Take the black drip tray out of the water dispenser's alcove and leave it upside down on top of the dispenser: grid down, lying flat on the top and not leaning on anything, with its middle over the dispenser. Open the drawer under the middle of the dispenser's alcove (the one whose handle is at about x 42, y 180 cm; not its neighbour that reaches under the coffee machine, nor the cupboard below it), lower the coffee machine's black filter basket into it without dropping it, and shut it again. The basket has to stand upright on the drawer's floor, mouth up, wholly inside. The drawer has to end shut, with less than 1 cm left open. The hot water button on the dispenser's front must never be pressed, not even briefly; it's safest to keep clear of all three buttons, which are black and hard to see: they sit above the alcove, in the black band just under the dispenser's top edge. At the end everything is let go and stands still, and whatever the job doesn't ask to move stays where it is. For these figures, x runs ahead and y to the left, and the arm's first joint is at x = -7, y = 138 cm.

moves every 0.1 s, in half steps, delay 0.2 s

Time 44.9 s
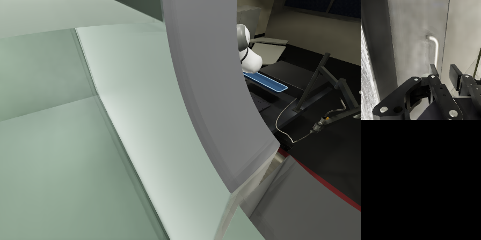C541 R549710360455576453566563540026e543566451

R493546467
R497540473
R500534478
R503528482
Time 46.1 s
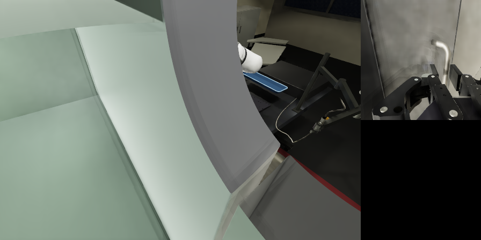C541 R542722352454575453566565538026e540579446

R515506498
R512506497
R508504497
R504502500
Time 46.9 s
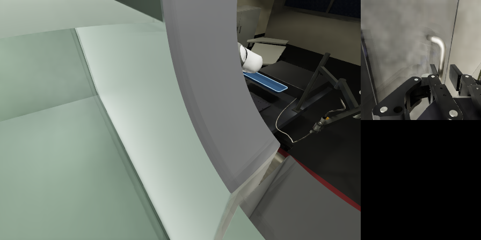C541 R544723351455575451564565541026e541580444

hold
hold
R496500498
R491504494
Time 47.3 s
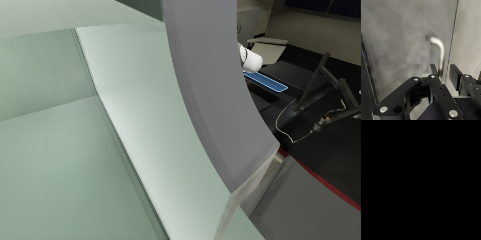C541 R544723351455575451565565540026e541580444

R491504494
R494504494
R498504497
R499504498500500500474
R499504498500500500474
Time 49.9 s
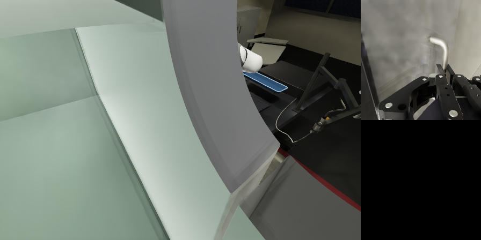C541 R545724352454574451565565539008e542580444

R609500566
R612500568
R619500571
R623500573
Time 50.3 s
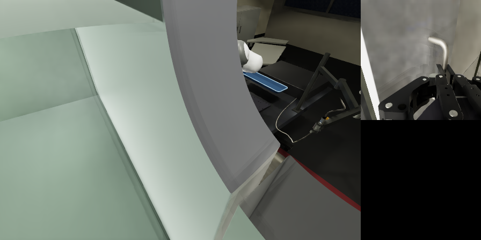C541 R555724358454574451565566539008e545578443

R624500575
R624500575
R624500575
R623500573
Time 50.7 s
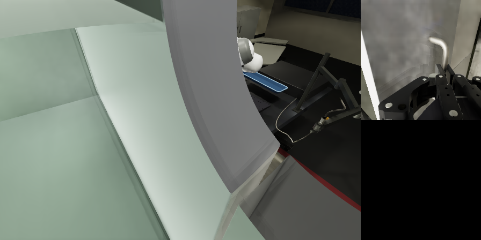C541 R567724365454574450564566539008e548576442

R618498569
R609498563
R598498556
R576498544
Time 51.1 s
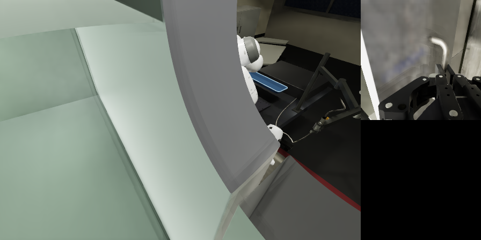C541 R580724373454574450564566539008e553575439

R566498536
R555498531
R551498527
R549498525
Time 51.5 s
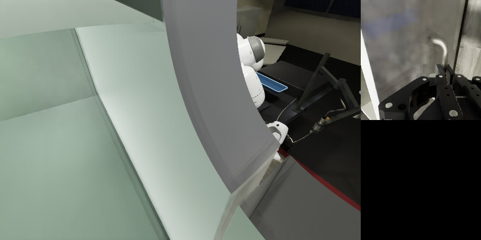C541 R588724378455574450564566539008e557575438

R547498525
R547498525
R547498525
R547498525
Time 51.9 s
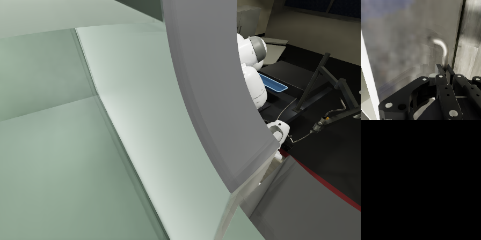C541 R591724380455574450564566539008e559575437

R546498523
R542498521e525496494
R536498520e520496494
R531498516
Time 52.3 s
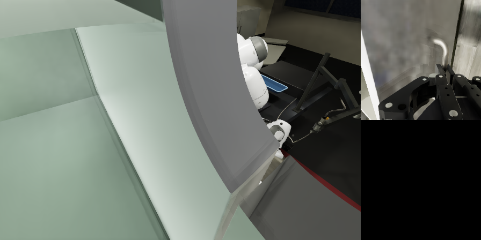C541 R593724381455574450564566539008e560575437

R530498514
R527498513
R527498513
R527498513
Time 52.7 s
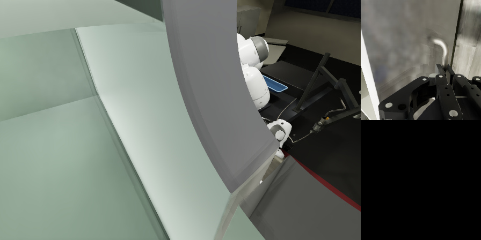C541 R594724382455574450564566539008e561575437

R527498513
R520498509503500498514
R515498505503500498514
R522486512503500498513
R522472519503502501505
R525444532
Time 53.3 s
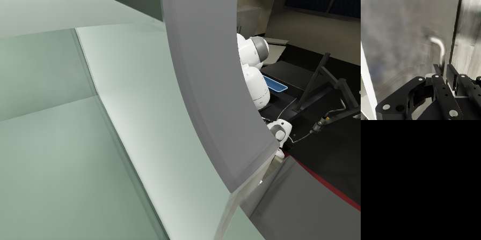C541 R595724382456575450565565540020e561575437

R525418546506504501500
R513380551511504498500
R496350550516502495500
R471330544519504493500
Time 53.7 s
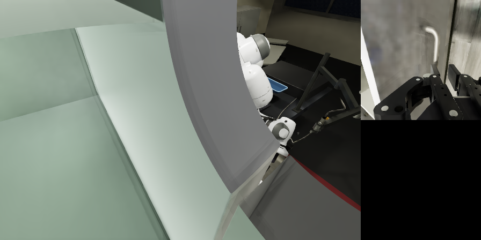C541 R601720383457576452567563539022e561572438

R457364537515502498500
R450366541516502499500
R441372545514510496535
R437362543515518490535e556362654
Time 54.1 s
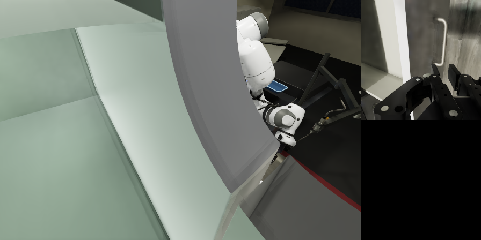C541 R602701385462582458573555541022e560556450

R418366536511528488532e572370658
R402376529508536490523
R397398528505540492513
R399418527502542492500
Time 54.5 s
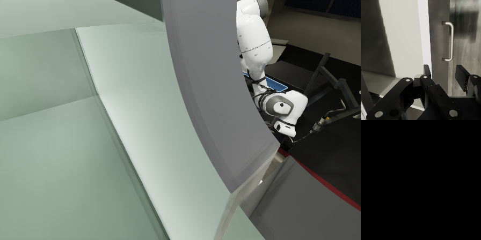C541 R597684386468589467583543536048e561541466

R403434526502542492500
R405442525502544492500
R405446523502544492500
R407448522502544492500
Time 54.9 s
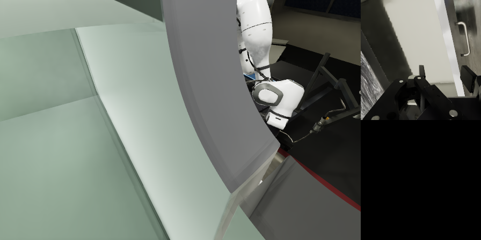C541 R584671385471592474593534516057e570531480

R427466523502530499500
R451480527502516506500
R472496530503506508500
R484506531504502507500
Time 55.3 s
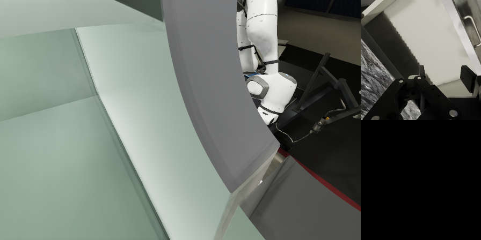C541 R574663383474594479597525496057e581528487

R488510529506500506500
R489510528505500504500
R491508523
R491504515
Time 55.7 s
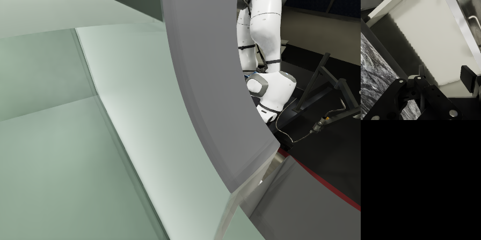C541 R572663385473594480596527495057e586527488

R494500506
hold
hold
R502500496
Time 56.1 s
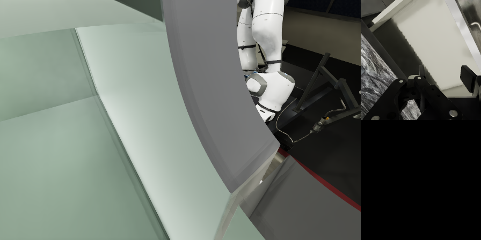C541 R571663387471594481596529495057e589527489

hold
hold
R503500498
R503502498
R503502498
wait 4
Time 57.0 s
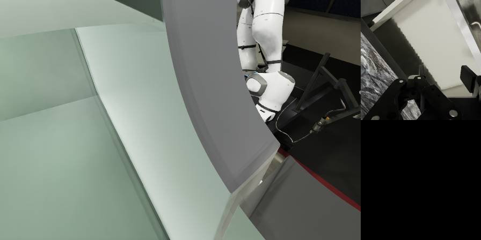C541 R571663387471594481596529495057e589527489

hold
R498496497
R498496497
R498496497
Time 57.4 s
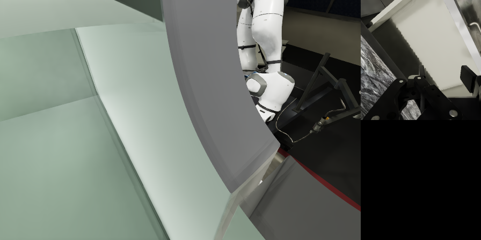C541 R571664387472594481596528495057e588527489

hold
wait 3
R476494515498510501500
R455488529497520502500
R434482545494530502500
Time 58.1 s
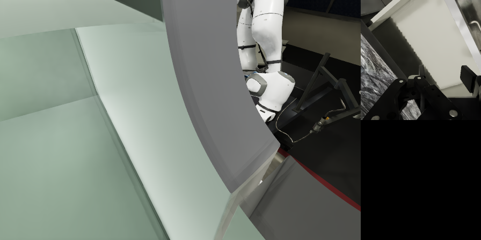C541 R571663387472594481596528495057e588527489

R424478556492534503500
R423474561490536506500
R422472564490536506500
R422472567487538506500
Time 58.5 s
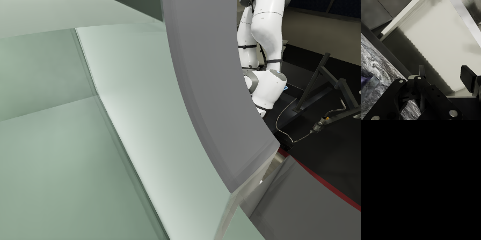C541 R562662391471594484595526481057e593527492

R423472566489536505500
R424474567489538505500
R424474567489538505500
R428476565488538503500
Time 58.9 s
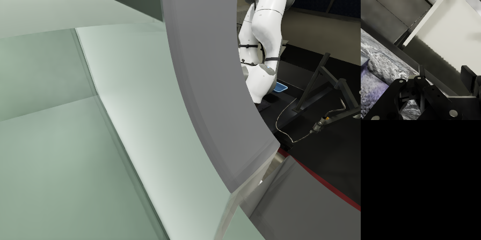C541 R549658399467593486589526463057e599527496

R429478567489538502500
R429478567488540500500
R430480569488542500500
R428482570489542502500
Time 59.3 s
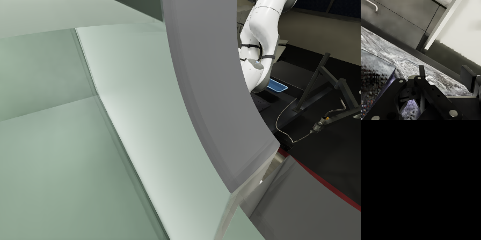C541 R537655406464593488581525447057e602527500

R428482572489542502500
R426484573489544502500
R448488557491534501500
R450490558491534501500
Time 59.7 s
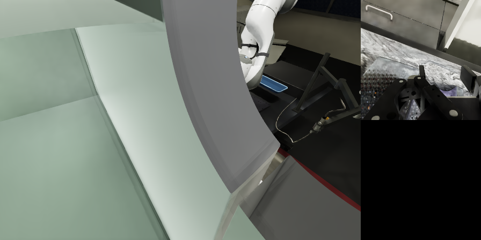C541 R526652413462592490572523434057e604527502

R446492561491534501500
R437490569491538501500
R448494559493532500500
R446494561493532500500
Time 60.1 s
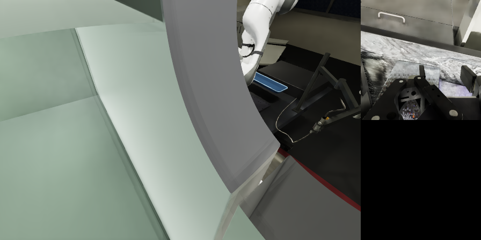C541 R515649421460592493560520422057e605527502

R444494562493534500500
R436494567491536501500
R447494555493530500500
R445494554491530501500
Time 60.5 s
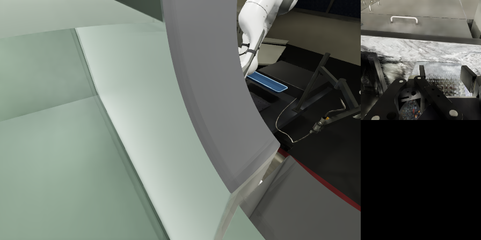C541 R506648430460591496548518414057e604527501

R442494554491530501500e492500484
R432494558491534501500e485498481
R445496547493528500500
R444500546491528501500
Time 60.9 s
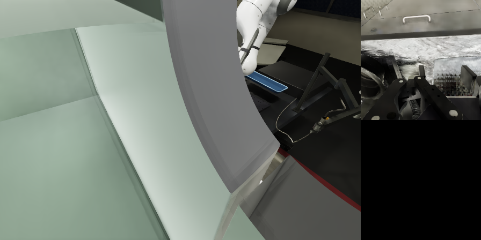C541 R496647438459591499536515408057e603527500

R444504546490528499500
R436508553490530499500
R447508543492524498500
R444512546492522498500
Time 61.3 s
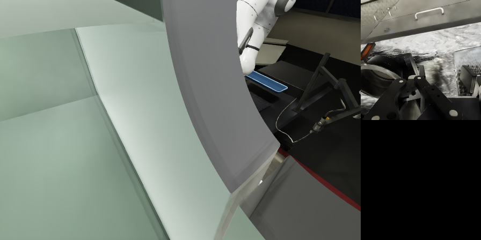C541 R487645447458591502524513404057e600527497

R439512549492522498500
R432514558493524500500
R442514547493522500500
R443518548493520500500
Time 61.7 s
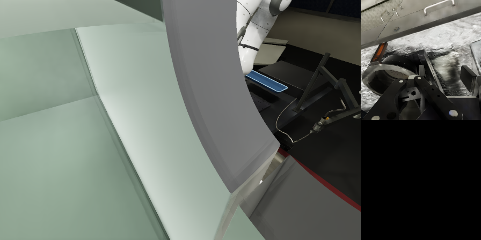C541 R479645455459591504514510402057e595526496

R442520551492518498500
R438520559492520498500
R447520548494516499500
R444522550493516500500
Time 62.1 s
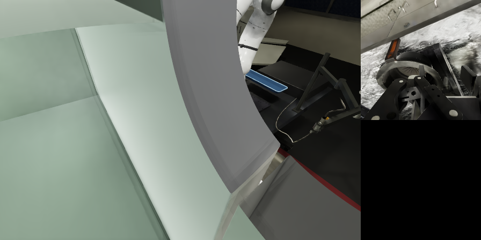C541 R470647464459591505505508400057e588526496

R442524551493516500500
R438526559493518500500
R447522548493516500500
R446524549493516500500
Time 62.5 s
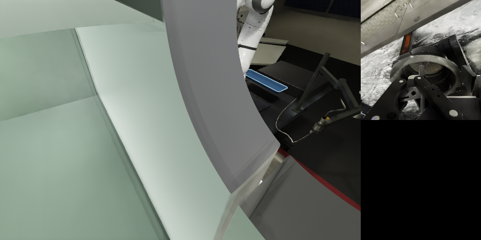C541 R462648473459591507499507400057e580526497

R444524550493516500500
R438526556493516500500
R446524546493514500500
R450524541492514498500
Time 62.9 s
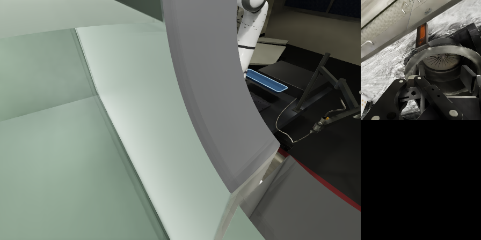C541 R455650481459591508493506400057e573526500

R457522532493512500500
R462518526493510500500
R467518523493510500500
R474516519496510500500
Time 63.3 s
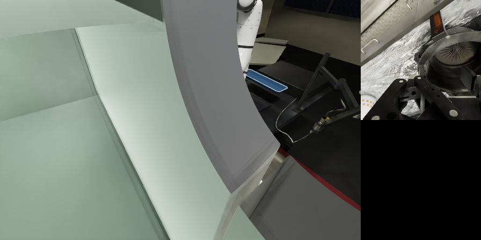C541 R447652490460591509487504401057e565527505

R479514516496508500500
R484514512496508500500
R486512511496506500500
R486512511496506500500
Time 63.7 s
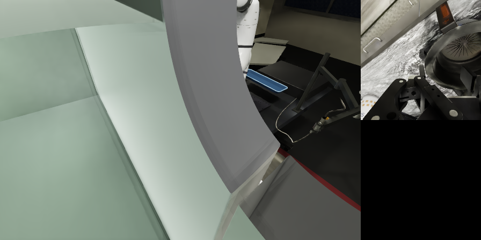C541 R443653494460591509484503401057e561528508

R486512511497506499500
R488512508497506499500
R493510504
R496510500
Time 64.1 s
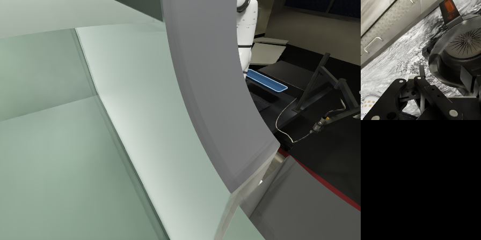C541 R441654496460591509482502402057e559529509

R500510500
R502508499
R502508499
R502508499
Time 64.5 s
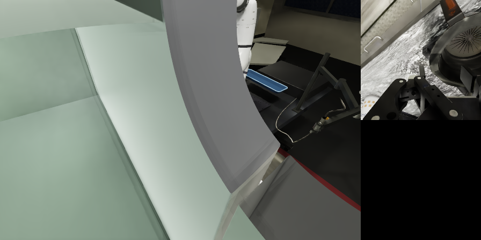C541 R440654496460591508482501402057e558529509

R500506500
hold
hold
hold
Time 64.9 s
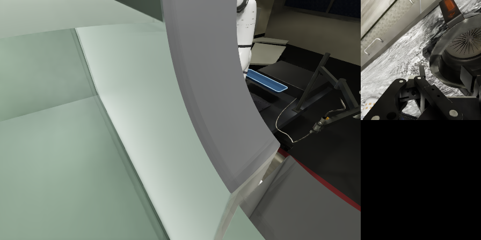C541 R441655496461592509480501402057e558529510

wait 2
R494518502
R486538504
R479556504
R472564501
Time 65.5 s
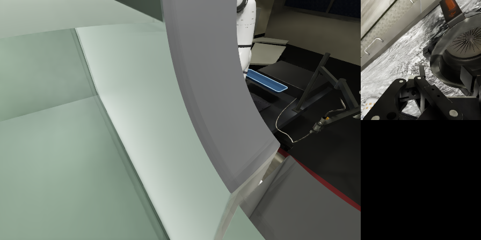C541 R440656497461591509480501402057e556530510

R471562495
R473546491
R476536489
R478528488
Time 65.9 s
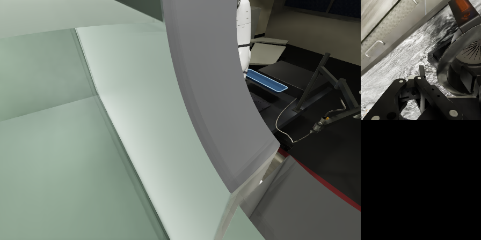C541 R438664499462592511480503402057e550533514

R481522489
R485520488
R486520490
R488518489
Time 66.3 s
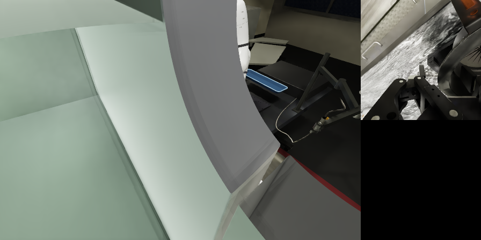C541 R435669499462592510480503402057e544536515

R488518489
R489516490
R491510489
R494506490
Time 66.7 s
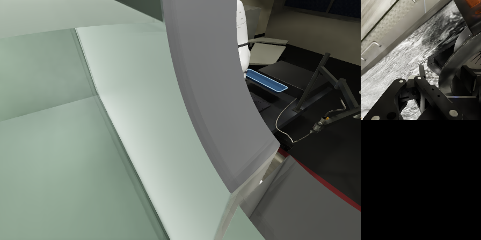C541 R434671499462592510480503402057e542538516

R495502489
R497500488
R499498487
R500498488
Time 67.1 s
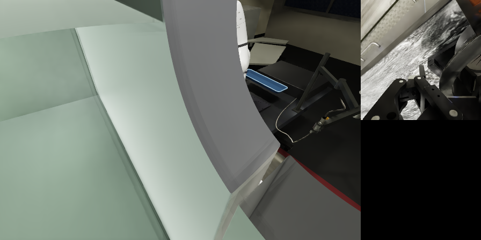C541 R433673499462592510480503402057e540539516

R499500491
R501500494
hold
hold
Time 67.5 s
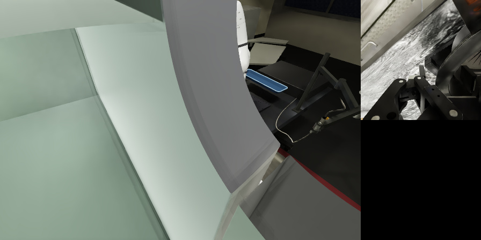C541 R433672498461592509480501402057e540539516

hold
hold
R503500501500500500460
R503500501500500500460
